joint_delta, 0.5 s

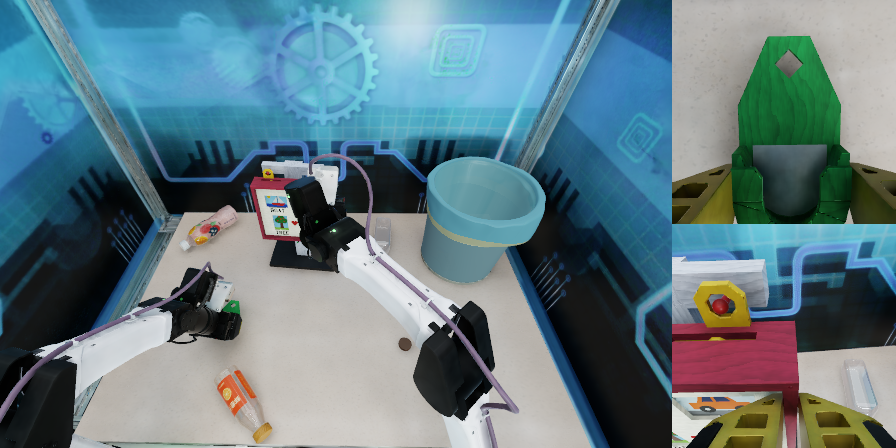R joints 39 120 116 -24 39 18, 515 -21 307, 93 -5 -37, -6 -100 -1, 7. L joints -11 90 48 -25 -1 -3, 328 242 52, 38 -5 -92, -14 -99 0, 56. Camera -42 -63 807, 69 3 -72, 2 -100 -1

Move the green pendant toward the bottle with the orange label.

R500500501500499500493 L342478514435424308459
